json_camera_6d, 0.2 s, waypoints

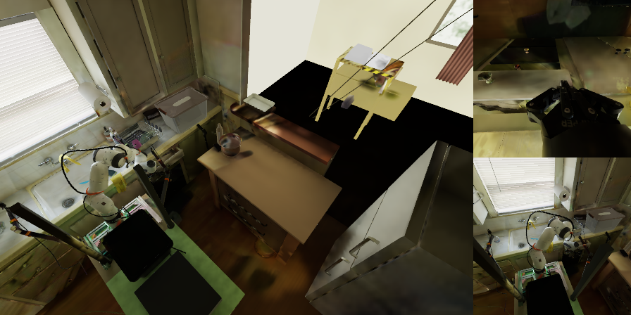R -844 181 2144, -34 38 86, -66 56 -51, 0. Camera 1649, 0 -64 -77
{"arm": {"position": [-0.844, 0.181, 2.144], "rotation": [0.672, 0.738, -0.053, -0.656, 0.561, -0.506], "gripper": 0.000}}

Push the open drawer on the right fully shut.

{"arm": {"position": [-0.878, 0.154, 2.174], "rotation": [0.613, 0.782, 0.111, -0.628, 0.568, -0.532], "gripper": 0.000}}
